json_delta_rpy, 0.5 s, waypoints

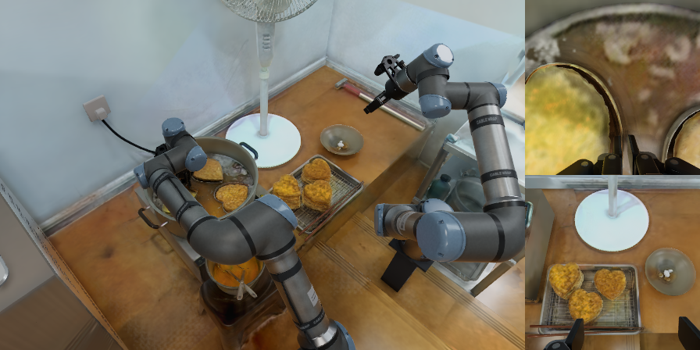R 373 -429 548, 49 -2 -87, 0 -100 3, 87. L 758 143 251, 0 0 -100, 38 -93 0, 10. Camera -78 540 1390, 45 -44 -78, -69 -72 0

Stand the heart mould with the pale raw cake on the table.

{"left": {"position": {"x": 0.2, "y": -1.0, "z": -6.3}, "rotation": {"roll": 0.0, "pitch": 0.1, "yaw": 0.1}, "grip": 0.13}}
